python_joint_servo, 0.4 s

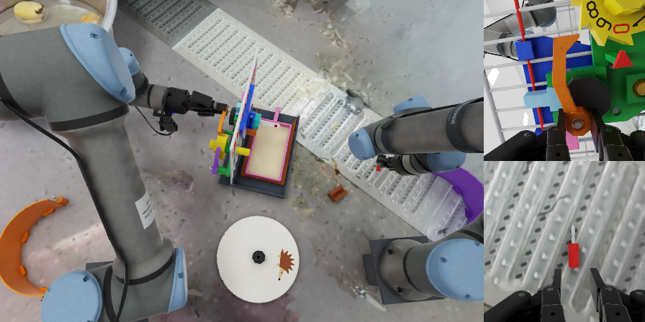R joints -70 -114 -134 -190 -80 220, 316 -454 72, 24 -10 -97, -37 -93 0, 28. L joints -81 -137 -95 -133 26 -78, 483 79 214, -28 -96 4, 13 -8 -99, 24. Camera 43 84 973, 34 -6 -94, -8 -100 3
right.servo_j([-1.221, -1.994, -2.342, -3.316, -1.394, 3.839])
right.gripper.move(0.028)
left.servo_j([-1.411, -2.396, -1.661, -2.315, 0.452, -1.366])
left.gripper.move(0.024)

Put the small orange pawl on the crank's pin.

right.gripper.move(0.029)
left.servo_j([-1.418, -2.392, -1.667, -2.315, 0.443, -1.363])
left.gripper.move(0.000)
